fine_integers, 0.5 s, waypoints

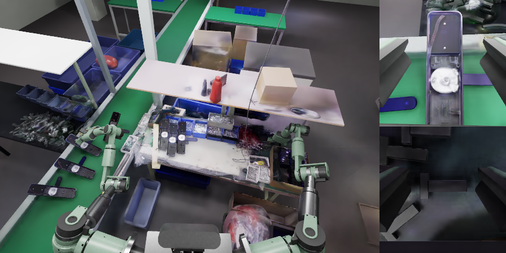R 752 -639 18, 29 -11 -95, -36 -93 0, 57. L 661 736 167, 24 79 -57, 96 -29 0, 58. Camera -108 5 1244, 63 0 -77, 2 -100 2
75174,-63874,1758,29961,-5651,4764,5699,66107,73596,16654,-19103,-14159,-10007,5842

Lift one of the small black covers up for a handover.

75296,-63782,1451,29937,-5627,4773,5976,65988,73543,16135,-19096,-14199,-9906,6068
